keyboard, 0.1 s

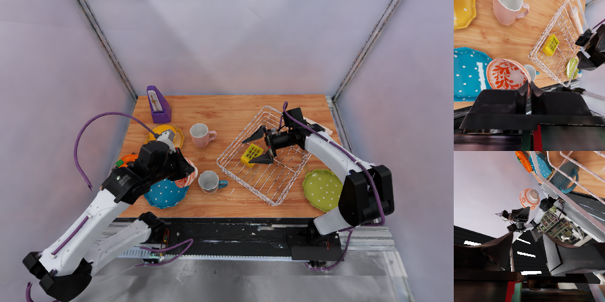R 68 620 364, -93 35 -6, 30 68 -67, 73. L -140 641 308, 40 66 64, 87 -50 -4, 5. Camera 855, -1 86 51, 100 2 0

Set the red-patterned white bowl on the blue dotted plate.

R> x1 L> a6 f7 w1 k1 j4 x5
